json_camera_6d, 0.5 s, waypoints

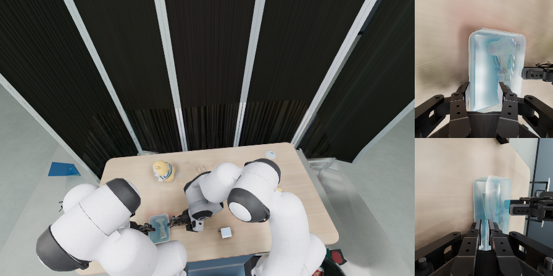R -199 478 1015, -81 50 31, -55 -45 -71, 9. L -310 502 989, 56 44 70, 80 -51 -31, 41. Camera 1112, -1 -65 -76
{"right": {"position": [-0.199, 0.478, 1.015], "rotation": [0.215, 0.739, -0.638, -0.545, -0.451, -0.706], "gripper": 0.009}, "left": {"position": [-0.310, 0.502, 0.989], "rotation": [-0.225, -0.736, 0.638, 0.799, -0.514, -0.311], "gripper": 0.041}}

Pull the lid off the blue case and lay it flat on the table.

{"right": {"position": [-0.201, 0.477, 1.013], "rotation": [0.220, 0.735, -0.642, -0.665, -0.368, -0.650], "gripper": 0.000}, "left": {"position": [-0.298, 0.499, 0.989], "rotation": [-0.225, -0.736, 0.638, 0.799, -0.514, -0.312], "gripper": 0.041}}
